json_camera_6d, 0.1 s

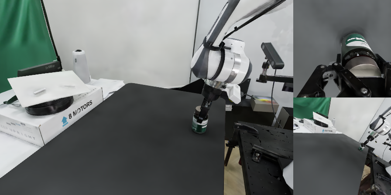R 242 89 777, -16 84 52, -42 42 -81, 65. Camera 508, 0 -89 -46
{"arm": {"position": [0.242, 0.089, 0.777], "rotation": [0.894, 0.347, -0.285, -0.419, 0.416, -0.807], "gripper": 0.065}}

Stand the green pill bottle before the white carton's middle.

{"arm": {"position": [0.242, 0.083, 0.774], "rotation": [0.894, 0.346, -0.284, -0.418, 0.417, -0.807], "gripper": 0.025}}
